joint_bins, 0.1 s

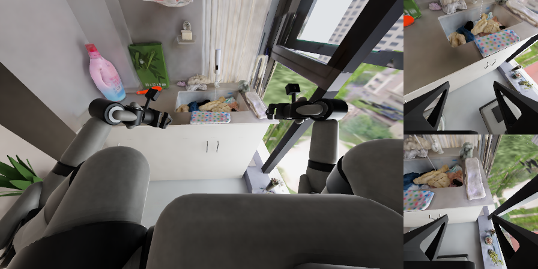R joints 0 19 23 -140 41 85 13, 548 -299 134, 80 -3 -59, -5 -100 0, 89. L joints 6 54 26 -142 65 68 -3, 513 246 124, 70 -33 -64, -42 -91 1, 89. Torso joints 584. Base. Camera 64 61 471, 70 0 -71, 0 -100 0

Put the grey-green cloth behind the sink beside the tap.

127 128 128 129 127 125 128 252 126 130 128 129 128 127 127 253 128 128 128 128
